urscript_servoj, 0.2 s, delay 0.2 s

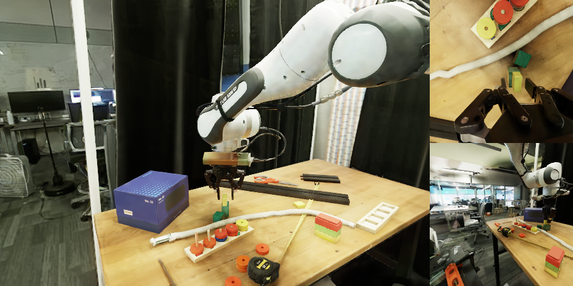R joints 10 33 -18 -96 12 127 36, 676 -66 71, -1 -1 -100, 75 66 -2, 39. Camera 129 478 448, 72 -66 -24, -68 -73 -3
servoj([0.1765, 0.5684, -0.3189, -1.6675, 0.2065, 2.2132, 0.6294])
rq_move(134)

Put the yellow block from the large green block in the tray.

servoj([0.1721, 0.5684, -0.3116, -1.6744, 0.2207, 2.2278, 0.6218])
rq_move(181)
